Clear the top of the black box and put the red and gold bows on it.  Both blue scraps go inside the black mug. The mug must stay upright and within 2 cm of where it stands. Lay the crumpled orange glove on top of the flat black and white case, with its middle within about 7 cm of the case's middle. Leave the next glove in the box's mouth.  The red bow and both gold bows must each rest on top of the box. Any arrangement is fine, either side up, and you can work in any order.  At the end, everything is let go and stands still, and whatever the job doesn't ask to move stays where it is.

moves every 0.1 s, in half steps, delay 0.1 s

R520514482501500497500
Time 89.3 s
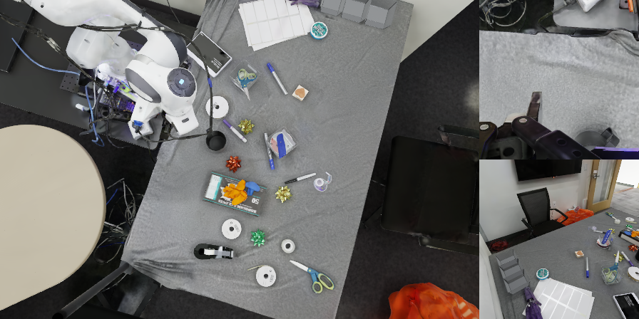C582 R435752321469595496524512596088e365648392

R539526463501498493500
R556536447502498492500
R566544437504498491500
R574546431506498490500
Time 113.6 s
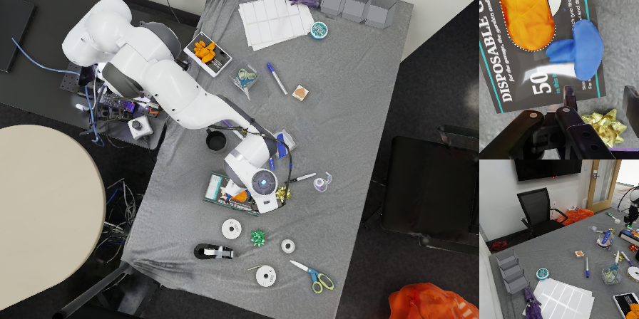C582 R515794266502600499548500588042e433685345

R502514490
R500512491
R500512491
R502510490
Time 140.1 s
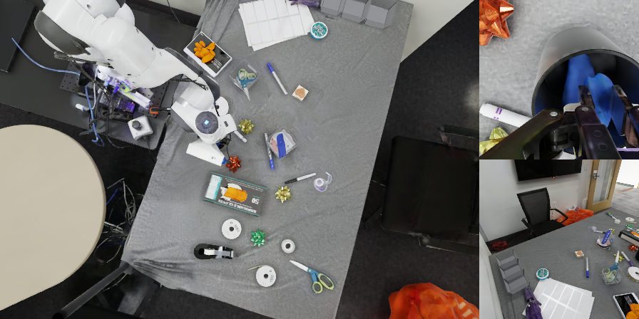C582 R470806316498600504407497538020e407656362

R512510480492504498490
R514506479490502498490
R514504479489502497490
R514504479489502497490
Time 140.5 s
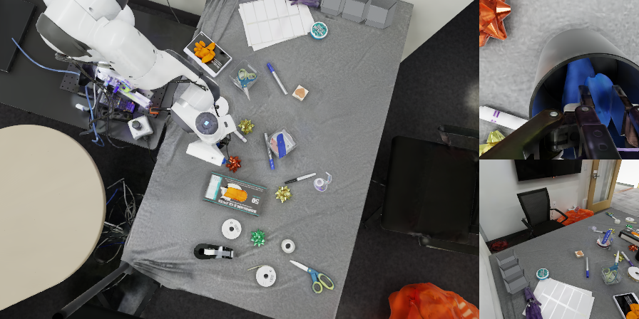C582 R470807316498600504407497538020e408657361

R512504484492504498490
R508502489
R505500493
R503498494
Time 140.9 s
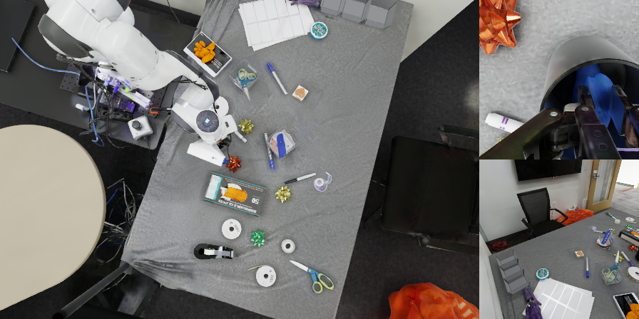C582 R472808315499600500408499539020e409657361

R503498496
hold
hold
hold
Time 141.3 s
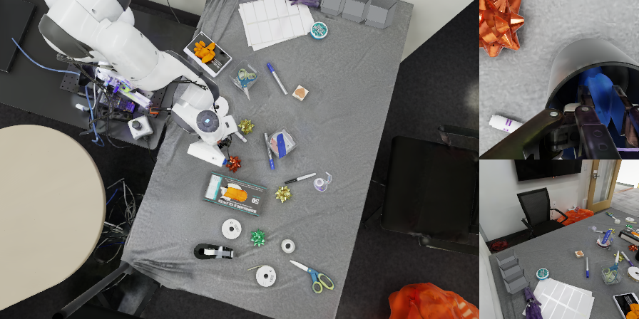C582 R472808314500600500408500540020e409657361

hold
R500500500502500499514
R500500500502500499510
R500500500502500499510
hold
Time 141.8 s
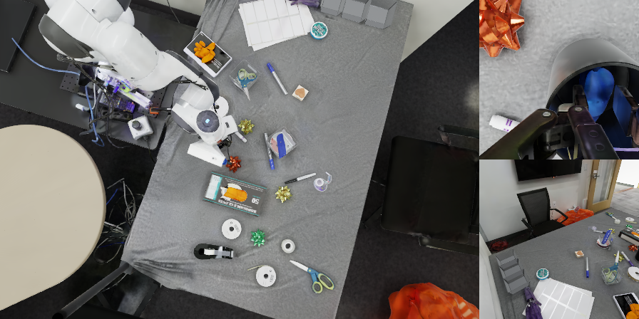C582 R472808314500600500408500540029e409657361

hold
hold
hold
hold
hold
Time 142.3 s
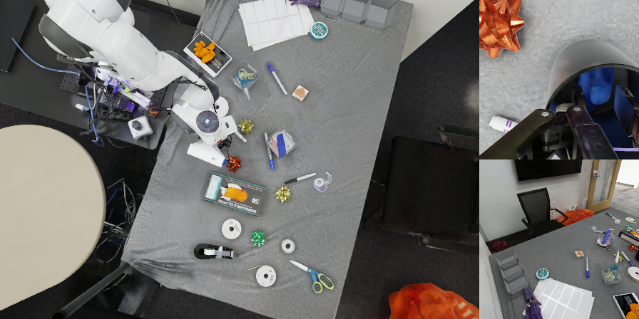C582 R472808314500600500408500540030e409657361

hold
hold
hold
hold
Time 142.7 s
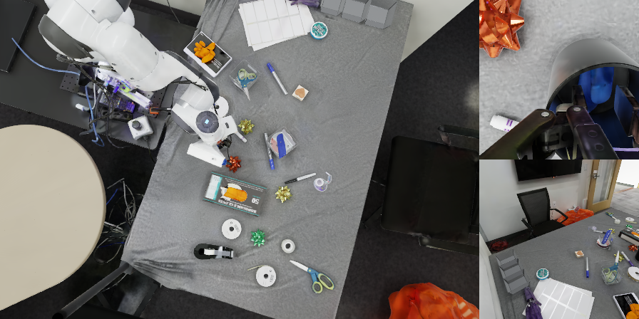C582 R472808314500600500408500540030e409657360

hold
hold
R498466501
R498432501
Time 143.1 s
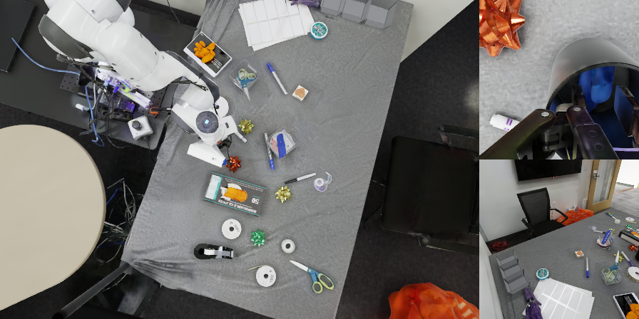C582 R472808314500600500408500540030e409657361

R519408515499508503500
R538392529499516503500
R559412546499522503500
R570440558499526503500
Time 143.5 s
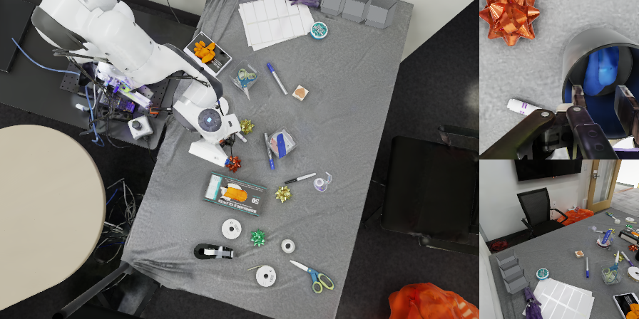C582 R477798315501600501409501542030e406655365

R568468559499524503500
R567488557500526504500
R562498548500526504500
R560504540500524504500
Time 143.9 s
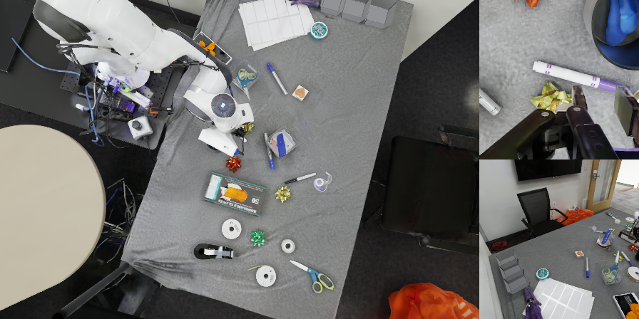C582 R488792323502600501414501550030e407654369

R547506529498520505500
R539506522498518505500
R531506515497516506500
R526504511497514506500
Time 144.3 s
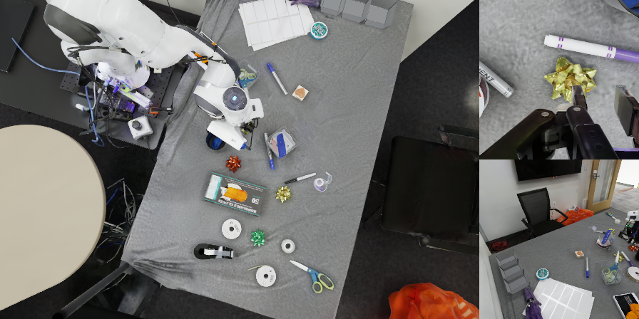C582 R496793329502600502418501557030e410655368

R523502508497512506500
R517502507497510506500
R514502506495508507500
R514502506495508507500
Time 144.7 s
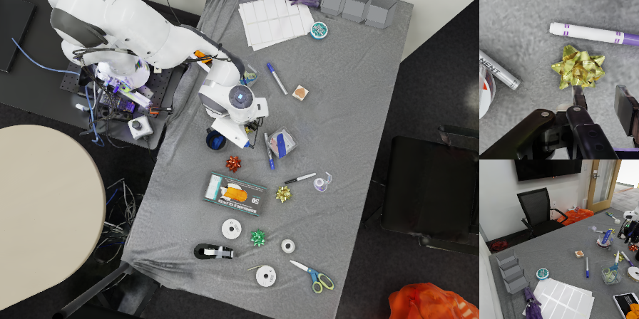C582 R499793331503600503420500561030e413656368

R513502507495508507500
R512500505494508506500
R505500502494506506500
R501500497494504506500
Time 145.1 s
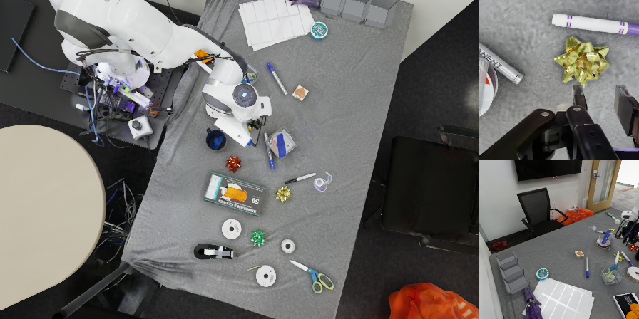C582 R502794332502600503422500562030e414657368

R498500496494504506500
R495498496494504506500
R495498496494504506500
R495498496494504506500
R496498497496504505500
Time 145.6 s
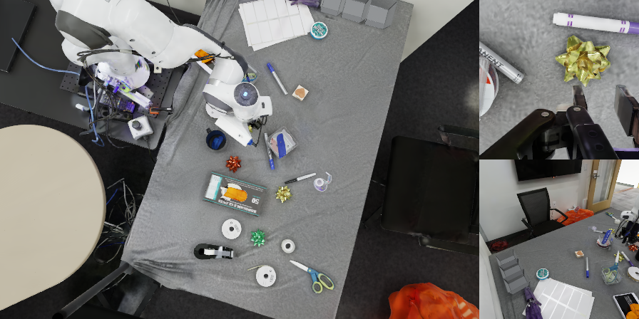C582 R502794332502600502422500563030e414657368

R498500496497504504500
R498500496
R497500495
hold
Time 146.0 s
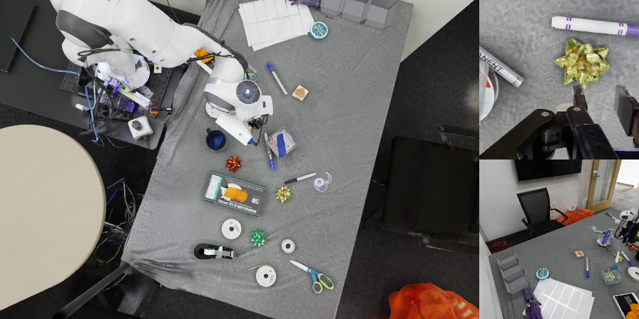C582 R502793332500600500423500564030e415657368

hold
hold
hold
hold
R504530503500498500540
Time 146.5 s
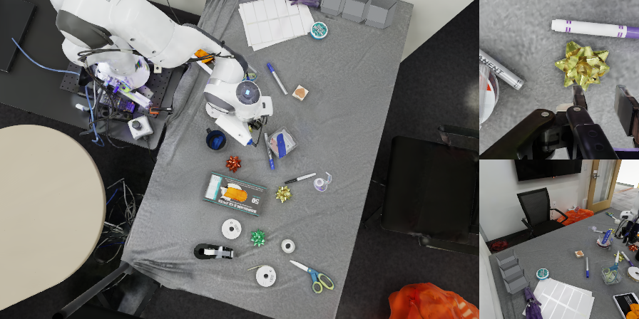C582 R502794332500600500423500564030e415657368

R505560504500500500540
R506568503500500500540
R512584501499500498540
R515592499500500496535
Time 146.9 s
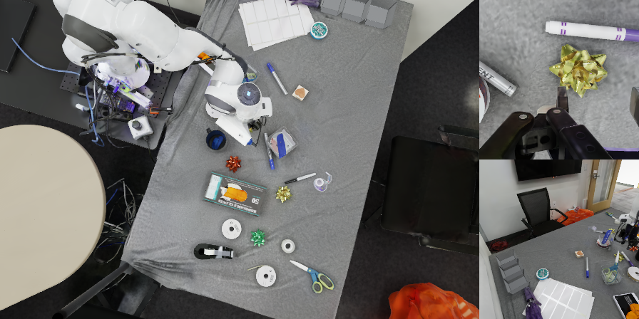C582 R501800333498600501423498564058e418660366

R517592498499500494525
R517588498499500494516
R517574498499500494506
R516560496
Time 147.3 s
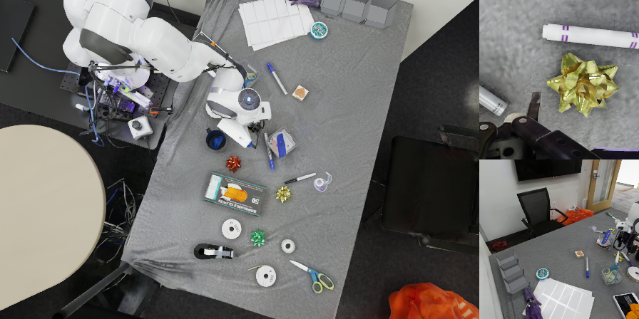C582 R501813333497600501423497563088e424665361

R516546496
R513532495497502495500
R513526495497502495500
R512520498497502495500
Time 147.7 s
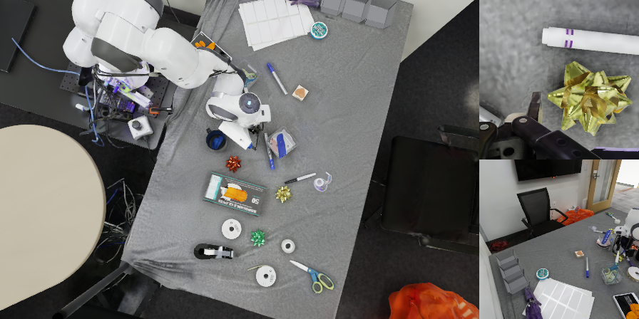C582 R501820333497600501423497563088e428670359

R512520498499500494500
R511520499499500494500
R510520497499500494500
R510518497499500494500
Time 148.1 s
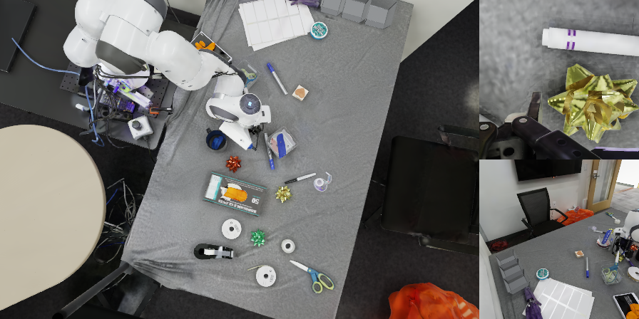C582 R502823333497600501423497564088e430671358

R510512497499500494500
R512508496497500495500
R512502496497500495500
R510500497496500493500
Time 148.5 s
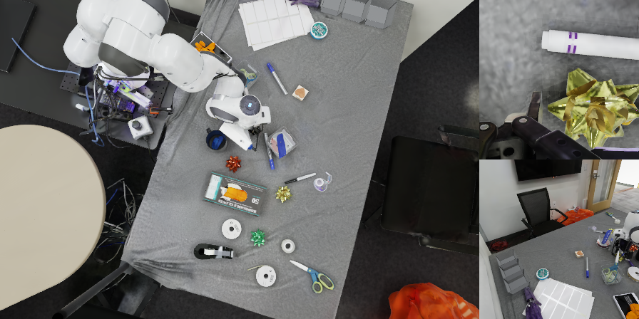C582 R502825333497600501423497563088e431673357

R511500499499500494500
R508500498499502494500
R504500500
hold
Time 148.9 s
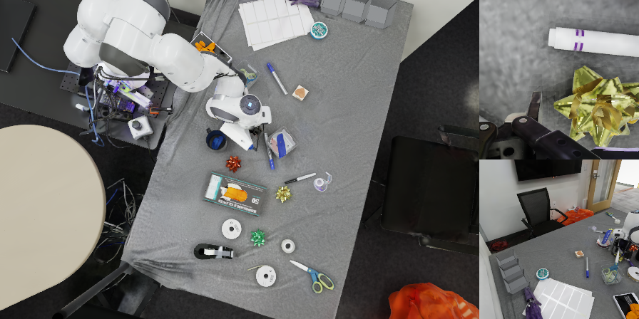C582 R503825333498600500423498564088e431673358

hold
R496500502
R495500503
R494500501
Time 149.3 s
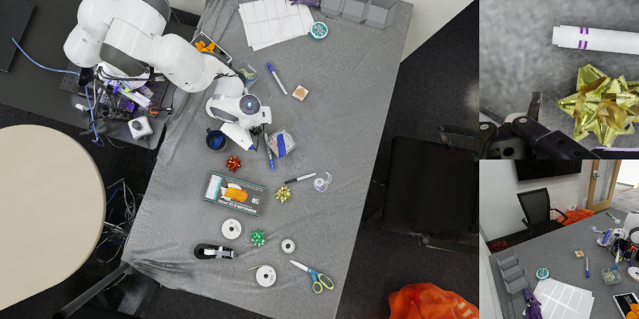C582 R504825332499600500423499564088e432673357

R496498500
R497498499
R497496499
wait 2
R499496503
R501496502
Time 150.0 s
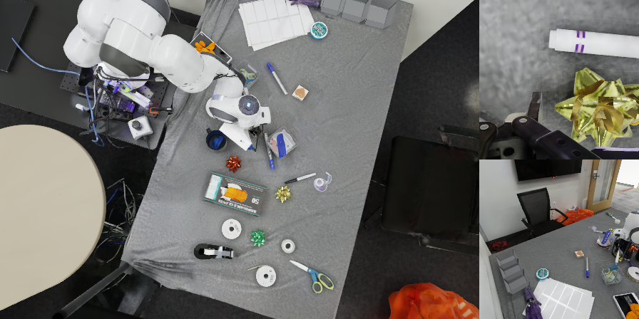C582 R503825332499600500423499564088e432673357

R501496502500498500460
R501496502500498500460
R499496503500498500460
R499496503500498500460
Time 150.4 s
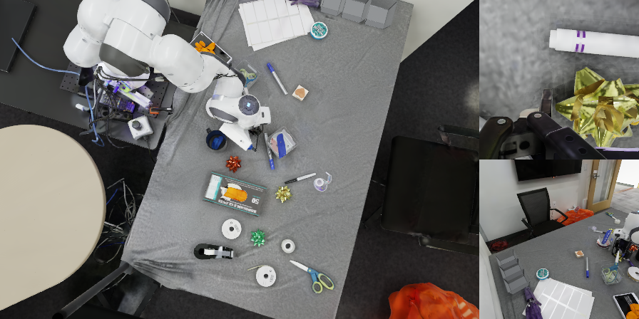C582 R503825332499600500423499564069e431673357

R499496503500498500460
R498498501500498500460
R498500501500500500460
R499500498500500500460
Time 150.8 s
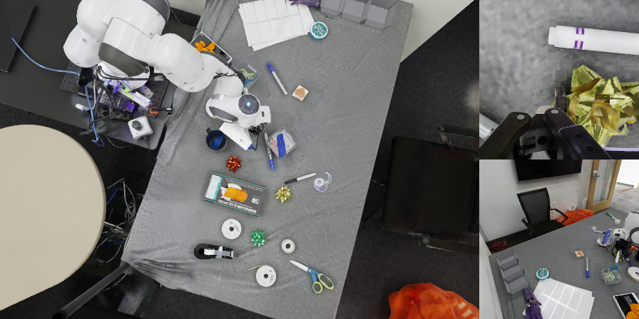C582 R503825333500600500423500564056e431673358

hold
R501458497
R499416498
R500392491500516500490
R494382485501534502490
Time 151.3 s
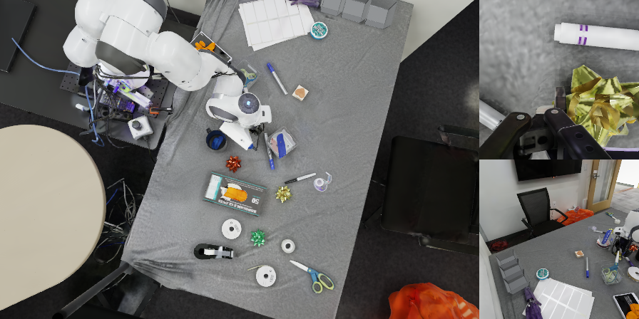C582 R504820332501600500423501564056e429670359

R492396468502550504490
R492416455505558504490
R494444438505560504490
R501464422506562503490
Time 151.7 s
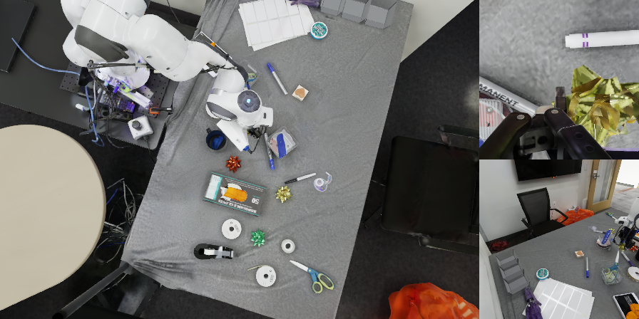C582 R504804326501600498438502578056e422663362

R510482413506562503490
R515492410506562503490
R522502409505562502490
R526510409507562501490
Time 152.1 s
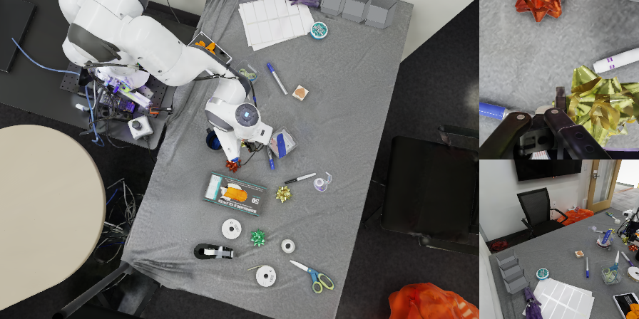C582 R502799313501600497462503592056e420663361

R530516407508562502490
R531518406508562502490
R532518403508562502490
R533518405507562501490
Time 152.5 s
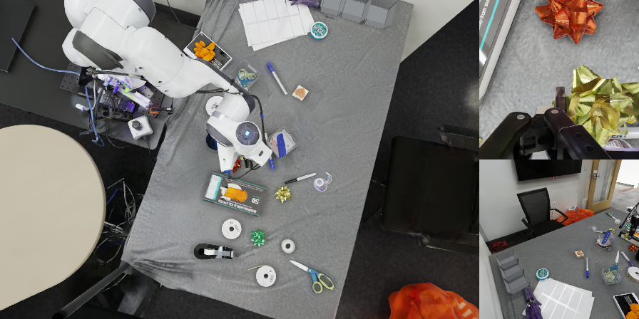C582 R503799299501600498490502599056e423666357

R532518403507562501490
R532518403507562501490
R534516402507562501490
R536516401507562501490
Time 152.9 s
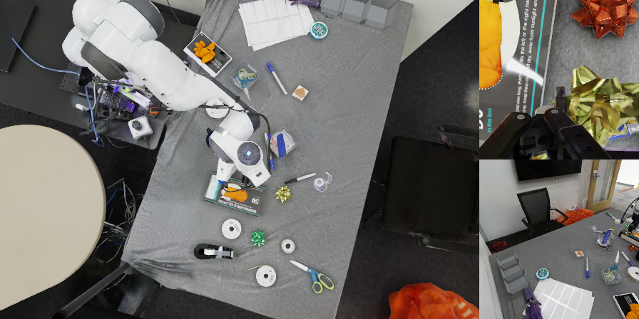C582 R504799284501600498519502598055e426672352

R536518401505562502490
R537520403505562502490
R537526403507562501490
R537528408507558501490
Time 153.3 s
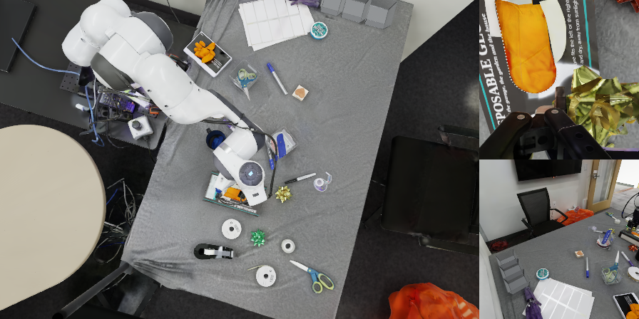C582 R505799270500600498547502588055e429679347

R536528431507544501490
R534534441504538500490
R535536452504536500490
R534536457504534500490
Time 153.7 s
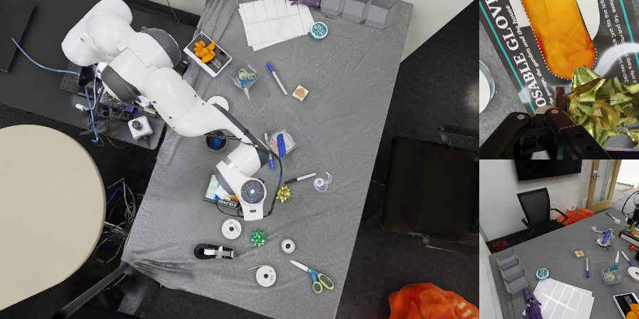C582 R506801258500600498565501576055e432687342

R531534461506530499490
R527528474506520499490
R525528484506518499490
R525528491505516502490
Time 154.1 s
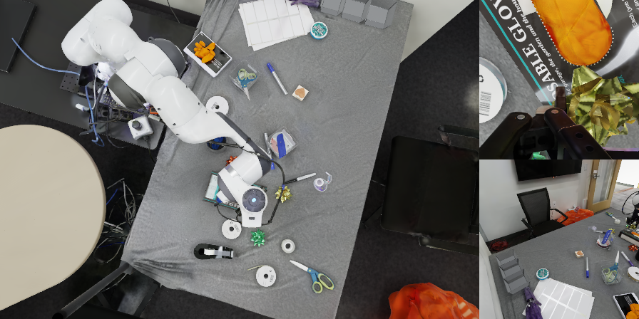C582 R507804253500600498574501568055e434693339

R525530496505516502490
R524530498504516500490
R523532497504514500490
R521532498504514500490
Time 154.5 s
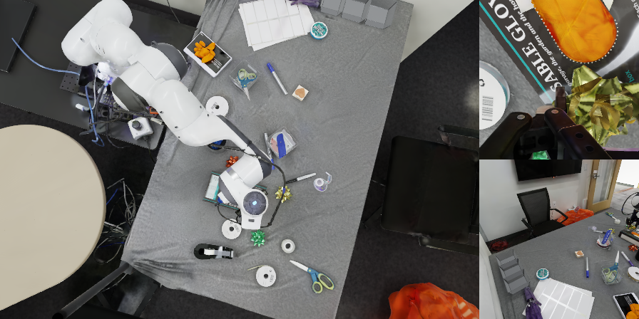C582 R507806251500600498578501563055e435697338

R521526498504512500490
R522522499504510500490
R522516502504508500490
R521514505504506500490
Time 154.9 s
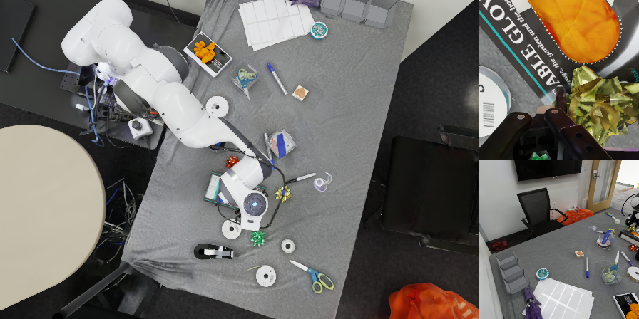C582 R508809250500600498580501560055e435699337

R521512505504504500490
R519512506504504500490
R520508503
R518502499
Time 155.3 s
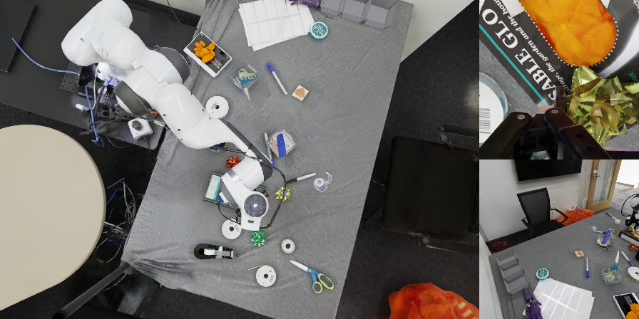C582 R508810251500600501581500558055e436700337

R514496497
R510492497
R503494496
R498496496
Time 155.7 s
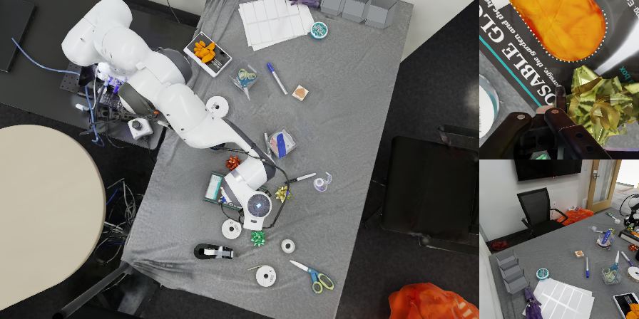C582 R511810251500600500581500558055e437703337

R495498498
R496500500
hold
hold
